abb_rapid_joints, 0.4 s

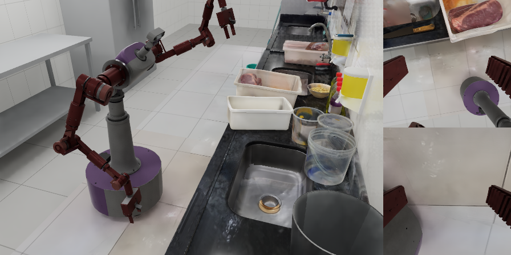R joints 117 -76 -87 -76 17 51 -8, 302 -407 -604, 12 -1 -99, 2 -100 1, 92. L joints -71 62 -39 -71 -82 128 -33, 669 412 349, 34 -6 -94, -18 -98 0, 92. Base. Camera 1074 -1623 827, -27 82 -50, 95 32 0
T_ROB_R: MoveAbsJ [117.0,-76.0,-87.4,-76.1,17.3,51.5,-8.4], vmax, fine, tool0;
T_ROB_R: g_MoveTo 92.0;
T_ROB_L: MoveAbsJ [-70.5,62.3,-39.4,-71.3,-82.5,128.1,-33.4], vmax, fine, tool0;
T_ROB_L: g_MoveTo 92.0;
Set_base [0.0,0.0,0.0];

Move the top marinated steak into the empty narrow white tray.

Set_base [14.8,-14.8,-0.4];
